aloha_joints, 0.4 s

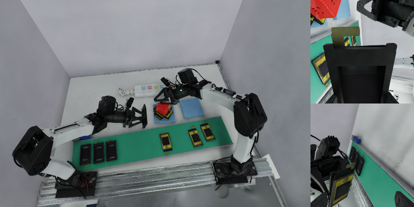R joints 32 107 80 -19 -53 33, 326 -41 213, -7 90 -43, 32 -39 -86, 83. L joints -40 86 46 14 44 -67, 234 53 204, 5 -94 -34, -5 -34 94, 57. Camera -180 -6 967, 55 -1 -84, -6 -100 -3
[-0.695, 1.506, 0.795, 0.239, 0.762, -1.170, 0.60, 0.552, 1.875, 1.398, -0.333, -0.929, 0.570, 0.89]

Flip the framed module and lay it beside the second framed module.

[-0.777, 1.405, 0.817, -0.324, 0.469, -1.030, 0.44, 0.574, 2.041, 1.728, -0.888, -0.607, 0.150, 0.89]
